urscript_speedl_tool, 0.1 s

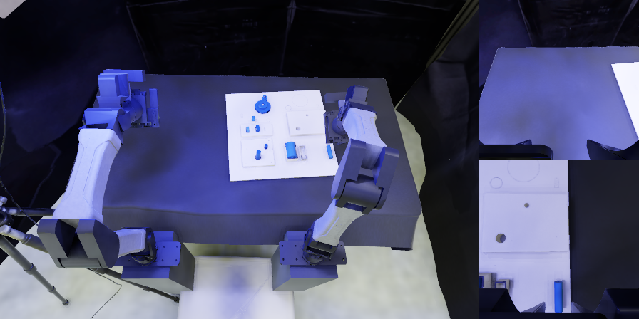R 322 847 516, 2 91 42, 100 -5 5, 34. L -277 690 500, 0 67 74, 100 2 -1, 73. Camera 917, 0 88 47, 100 0 0

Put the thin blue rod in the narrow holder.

speedl(in_tool([-0.013, 0.001, 0.023, 0.00, 0.00, 0.00]), a=5) # right
rq_move(137) # right
speedl(in_tool([0.000, 0.000, 0.000, 0.00, 0.00, 0.00]), a=5) # left
rq_move(2) # left
